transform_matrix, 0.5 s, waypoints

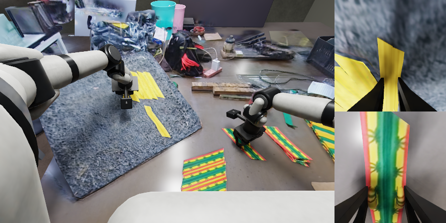R 454 -255 12, 0 0 -100, 48 -88 0, 45. L 637 244 126, 39 22 -90, -21 97 14, 17. Base. Camera 62 59 594, 70 0 -71, 0 -100 0
right matrix: 0.876 0.481 0.005 0.454 0.481 -0.877 0.004 -0.255 0.006 -0.001 -1.000 0.012; gripper: 0.045
left matrix: -0.896 -0.213 0.388 0.637 -0.136 0.967 0.218 0.244 -0.422 0.143 -0.895 0.126; gripper: 0.017
base: 0.000 0.000 0.000

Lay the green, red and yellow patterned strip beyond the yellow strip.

right matrix: 0.877 0.481 0.005 0.454 0.481 -0.877 0.005 -0.255 0.007 -0.002 -1.000 0.012; gripper: 0.038
left matrix: -0.896 -0.214 0.388 0.637 -0.136 0.966 0.218 0.243 -0.422 0.143 -0.895 0.125; gripper: 0.000
